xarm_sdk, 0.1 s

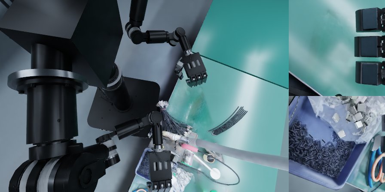R 374 -430 89, -9 4 -99, 40 92 0, 87, tips -112 -51 140, -138 -147 137, -114 -169 136, -89 -187 129. L 444 116 106, 0 13 -99, 91 -40 -5, 27, tips -111 68 129, -98 99 127, -75 119 127, -51 136 119. Base. Camera 253 -312 920, -6 31 -95, 98 19 0
right.set_servo_cartesian([374.3, -429.9, 89.0, 179.9, -5.8, 156.2])
right.set_gripper_position(646)
right.move_thumb(-111.7, -51.2, 139.6)
right.move_index(-138.2, -147.3, 136.6)
right.move_middle(-114.2, -168.8, 136.4)
right.move_ring(-88.9, -187.4, 129.1)
left.set_servo_cartesian([444.0, 115.8, 105.7, -177.3, -6.7, 65.9])
left.set_gripper_position(198)
left.move_thumb(-111.2, 67.8, 129.4)
left.move_index(-97.7, 98.9, 126.6)
left.move_middle(-74.9, 118.7, 127.1)
left.move_ring(-51.3, 135.7, 119.3)
base.move(0.0, 0.0, 0.0)

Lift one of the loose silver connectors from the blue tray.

right.set_servo_cartesian([379.0, -432.6, 76.8, 179.8, -5.7, 156.6])
right.set_gripper_position(833)
right.move_thumb(-111.8, -42.9, 143.3)
right.move_index(-156.8, -168.2, 130.9)
right.move_middle(-132.4, -190.8, 130.4)
right.move_ring(-105.8, -209.5, 123.0)
left.set_servo_cartesian([443.9, 115.9, 105.7, -177.2, -6.6, 65.9])
left.set_gripper_position(194)
left.move_thumb(-111.2, 67.6, 129.5)
left.move_index(-97.3, 98.5, 126.4)
left.move_middle(-74.7, 118.3, 127.0)
left.move_ring(-50.9, 135.3, 119.2)
base.move(-0.1, -0.1, 0.0)
